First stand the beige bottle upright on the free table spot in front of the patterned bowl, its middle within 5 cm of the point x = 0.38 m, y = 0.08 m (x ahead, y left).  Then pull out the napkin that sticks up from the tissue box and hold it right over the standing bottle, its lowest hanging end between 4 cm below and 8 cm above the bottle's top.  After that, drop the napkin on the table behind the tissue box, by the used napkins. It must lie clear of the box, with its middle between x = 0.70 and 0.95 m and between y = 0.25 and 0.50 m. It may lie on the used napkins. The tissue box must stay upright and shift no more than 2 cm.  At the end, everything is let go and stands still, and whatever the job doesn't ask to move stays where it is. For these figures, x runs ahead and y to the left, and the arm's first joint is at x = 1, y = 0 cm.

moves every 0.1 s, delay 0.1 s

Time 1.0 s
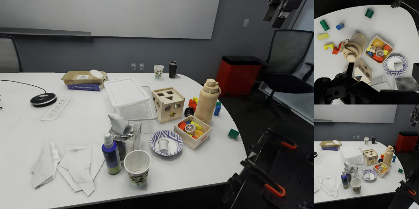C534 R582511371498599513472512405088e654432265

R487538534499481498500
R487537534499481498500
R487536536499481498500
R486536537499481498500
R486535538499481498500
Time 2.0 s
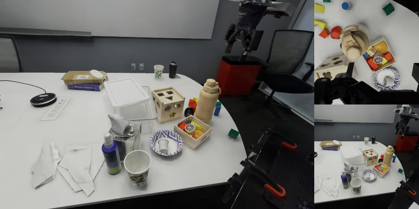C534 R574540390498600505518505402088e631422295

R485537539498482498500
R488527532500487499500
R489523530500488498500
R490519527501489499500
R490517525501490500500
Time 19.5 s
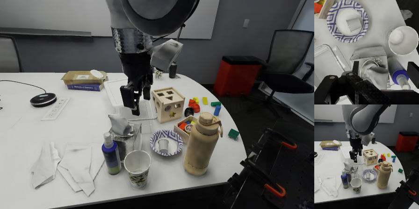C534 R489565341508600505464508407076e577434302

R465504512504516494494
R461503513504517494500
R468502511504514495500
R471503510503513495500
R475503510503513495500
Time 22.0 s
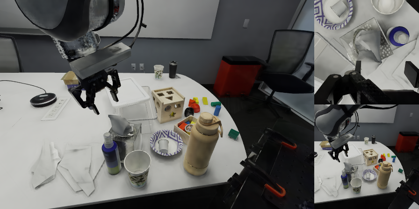C534 R462569345519598507436517425069e555456304

R501500502
R501500503
R500499502
hold
hold
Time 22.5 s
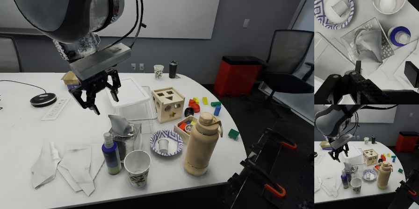C534 R462569345519598508436518425069e554456304

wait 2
R501506501
R501512503499501500500
R503526506499503500500
R504535508499504501500
R501533508499503501500
R500532507499502502500
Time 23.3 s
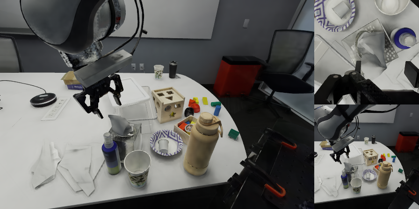C534 R464575347521597507435520426069e553458305

R499527505499501503500
R497523503499501504500
R498520502499501504500
R498517501499501503500
R499513501499501503500
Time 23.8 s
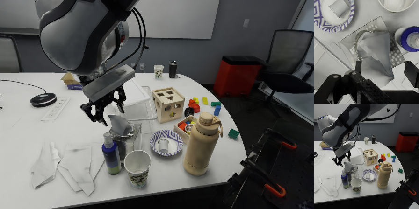C534 R465584348522597508435520427069e551463306

R499511501499501503500
R499511501499501503500
R499511501499501503500
R499512501499500503500
R499511501499500503500
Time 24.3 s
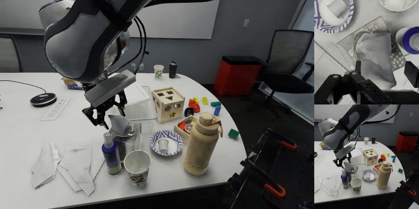C534 R466587348522597508435521427069e550464306

R499508501499500503500
R499505501499501503500
R499503501499501503500
R498503501499501504500
R498503501499500504500
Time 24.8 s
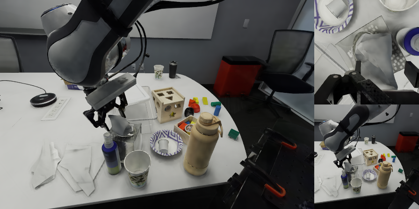C534 R466589348522597508435521427069e549465306

R500502500498500503500
R502501498
R501499496
R500498495
R500497495
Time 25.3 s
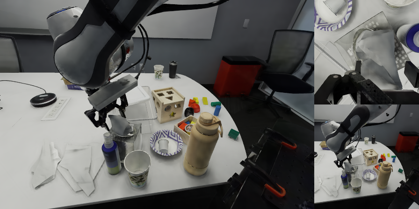C534 R466590350519598508434519428069e550465307

R501497497
R501497498
R501498500
hold
hold
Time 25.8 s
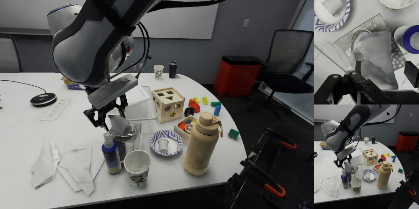C534 R465589349519598506434517427069e550464307

hold
hold
hold
R500501500501500500460
R500501500501500500460
R500500500501500500460
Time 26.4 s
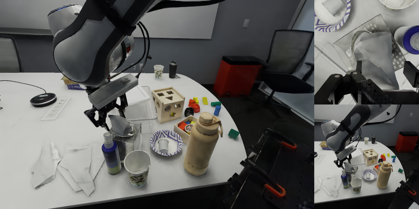C534 R466589349519598506434517427062e550464307

R500500500501500500460
R499500500501500500460
R499500500501500500462
R500500500501500500471
R500501501501501499479
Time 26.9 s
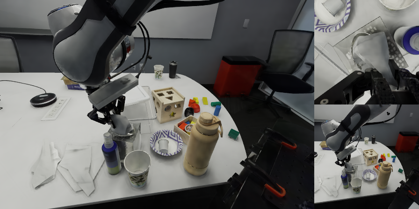C534 R466589348519598506434517427020e550464307

R500502501501501499483
R500501502501501499484
R500501502501501499484
R500501502501501499485
R500501502
R500501502
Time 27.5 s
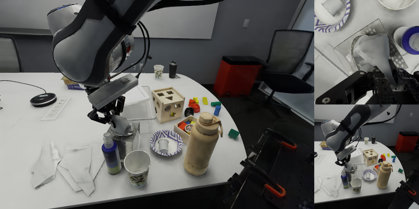C534 R466589348519598506434517427016e550464307

R500501502
R500501502
R500493502
R500486502
R500473502
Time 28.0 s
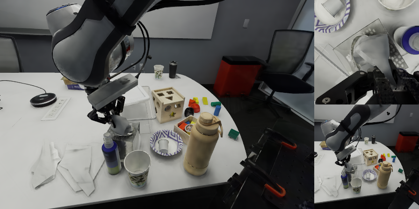C534 R466589348519598507434518427015e550464307

R500461502
R501450501
R502444499
R503436498
R503429498
